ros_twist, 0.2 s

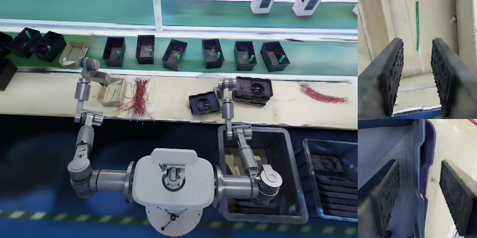R 610 -306 68, 6 -20 -98, -96 -29 0, 32. L 699 533 179, 24 -4 -97, -17 -99 0, 21. Camera -149 -14 1324, 46 1 -89, 4 -100 1

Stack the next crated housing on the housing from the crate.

right_twist: {linear: {x: 0.001, y: -0.001, z: 0.062}, angular: {x: 0.00, y: 0.00, z: 0.00}}
right_gripper: {position: 0.032}
left_twist: {linear: {x: 0.000, y: 0.000, z: 0.000}, angular: {x: 0.00, y: 0.00, z: 0.00}}
left_gripper: {position: 0.022}
